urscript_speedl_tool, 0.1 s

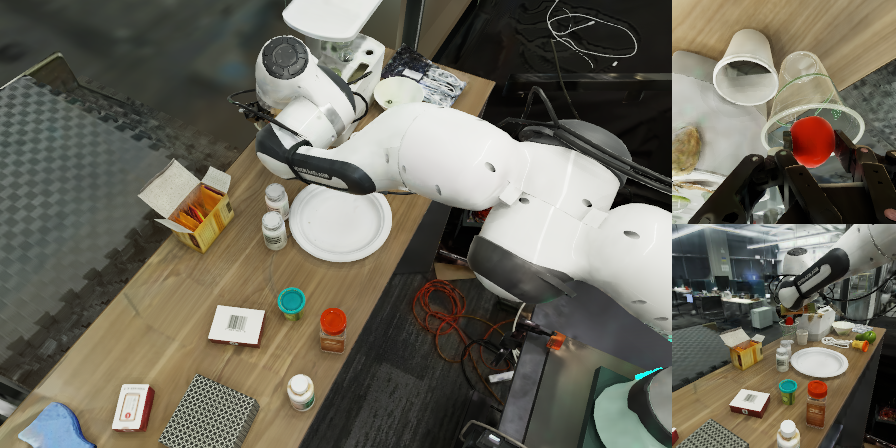R -129 729 770, -16 84 52, -96 0 -29, 37. Camera 851, 0 83 56, 100 0 0

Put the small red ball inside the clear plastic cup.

speedl(in_tool([0.020, 0.008, 0.072, 0.00, 0.00, 0.00]), a=5)
rq_move(254)
